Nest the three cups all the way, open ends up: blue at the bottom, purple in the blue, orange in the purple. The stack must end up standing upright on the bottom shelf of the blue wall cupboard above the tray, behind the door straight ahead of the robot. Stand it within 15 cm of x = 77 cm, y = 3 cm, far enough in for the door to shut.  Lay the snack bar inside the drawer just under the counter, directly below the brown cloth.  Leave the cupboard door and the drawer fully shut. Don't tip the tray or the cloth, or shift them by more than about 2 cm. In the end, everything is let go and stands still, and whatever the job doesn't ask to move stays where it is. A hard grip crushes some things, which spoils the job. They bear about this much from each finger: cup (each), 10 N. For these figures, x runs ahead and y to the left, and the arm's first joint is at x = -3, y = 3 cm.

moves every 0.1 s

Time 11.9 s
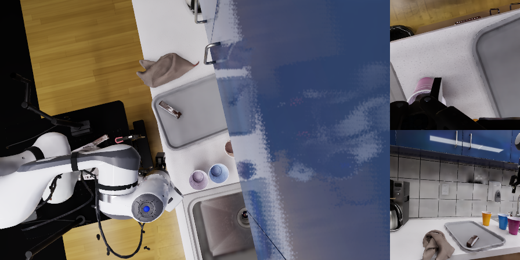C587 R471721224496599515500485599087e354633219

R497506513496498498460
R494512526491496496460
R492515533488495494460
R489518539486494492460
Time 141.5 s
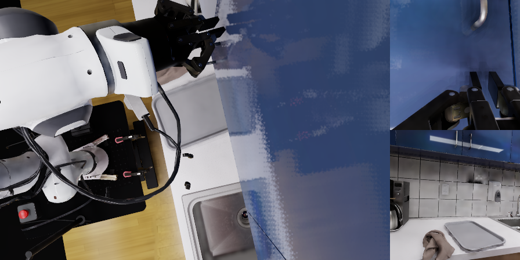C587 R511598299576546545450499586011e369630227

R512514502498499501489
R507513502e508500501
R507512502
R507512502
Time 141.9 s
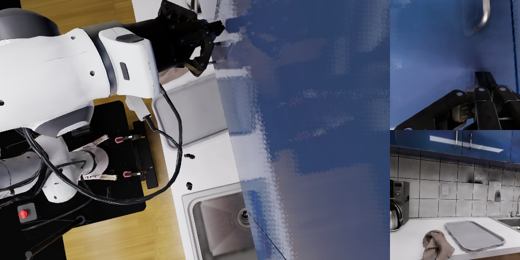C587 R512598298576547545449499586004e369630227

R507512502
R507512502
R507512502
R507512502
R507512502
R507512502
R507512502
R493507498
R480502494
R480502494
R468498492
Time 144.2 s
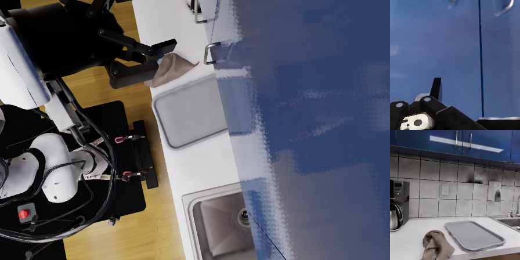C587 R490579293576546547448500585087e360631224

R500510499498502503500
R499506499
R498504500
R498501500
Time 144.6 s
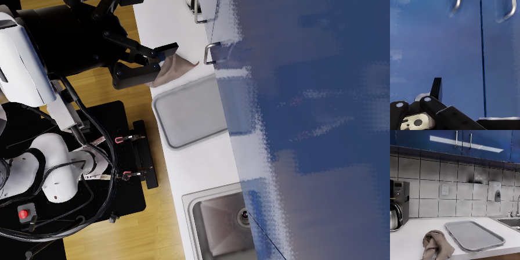C587 R490581293576548545449500586087e360631224

hold
hold
hold
hold
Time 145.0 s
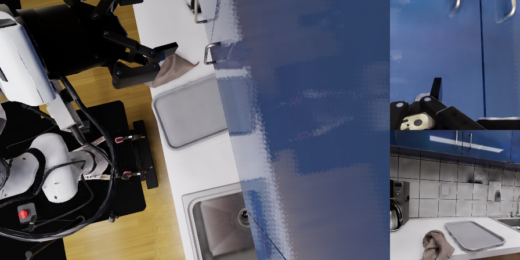C587 R490581293576548545449500586087e360631224

hold
hold
hold
hold
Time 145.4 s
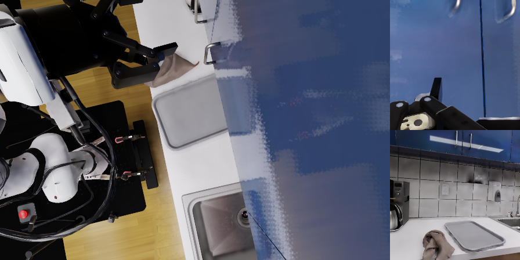C587 R490581293576548545449500586087e360631224

hold
hold
hold
hold
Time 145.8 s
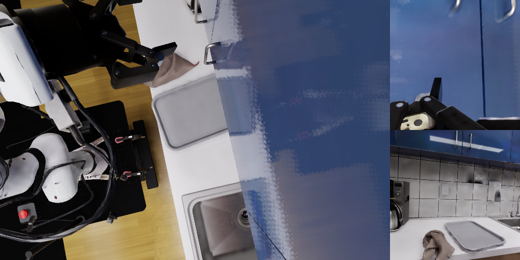C587 R490581293576548545449500586087e360631224

done
